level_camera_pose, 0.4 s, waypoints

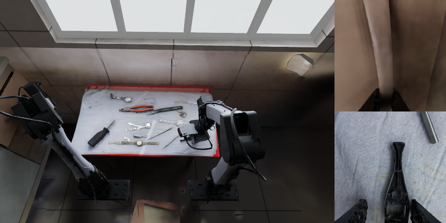R 136 841 352, -25 96 -10, -27 3 96, 44. L -718 783 475, -94 35 -2, 35 94 -3, 13. Camera 856, 1 86 51, 100 -1 0
R534710338475596490473503596044 L320696369406535498535594497013

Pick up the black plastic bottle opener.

R534711338476596489473504596044 L347696369407536500536593498000
